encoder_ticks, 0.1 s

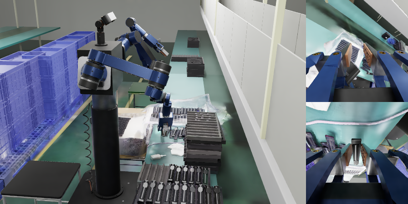R joints -18 78 -87 -99 -39 -17, 302 54 55, -9 49 -87, -98 -19 0, 20. L joints -115 -77 -154 114 -151 154, 276 494 456, 76 -1 -65, 33 -86 40, 26. Camera 430 -1775 928, -10 93 -34, 99 11 0
1845,2935,1062,927,1605,1857,20,736,1170,299,3346,334,3799,26

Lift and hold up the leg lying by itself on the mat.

1861,2903,1024,931,1599,1869,0,736,1170,299,3346,334,3799,27
